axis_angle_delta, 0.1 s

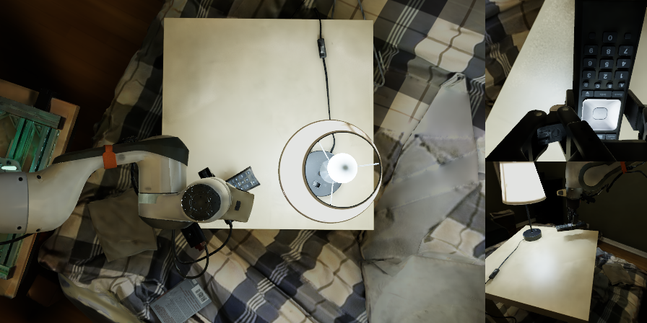R 608 209 498, 5 6 -100, -75 67 0, 49. Camera 651 227 1895, -1 5 -100, 95 33 0

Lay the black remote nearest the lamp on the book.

position: -1.3 -4.6 0.6; rotation: 0.49 -0.63 0.60 0.7; gripper: 0.9
